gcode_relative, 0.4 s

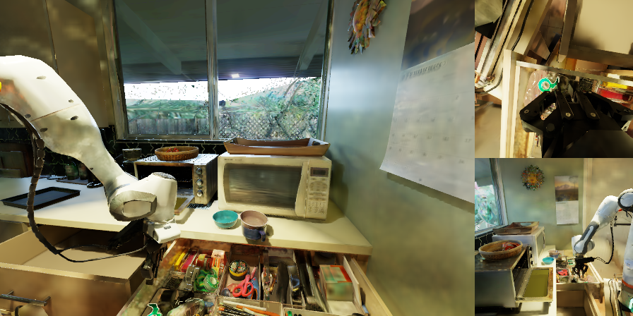R 326 -91 197, -15 10 -98, 86 50 -8, 26. Camera 25 -580 689, 86 48 -19, 49 -87 0

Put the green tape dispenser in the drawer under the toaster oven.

G91 G1 X-3.8 Y-6.0 Z-18.4 A0.8 B-0.8 C-7.7 S26.3
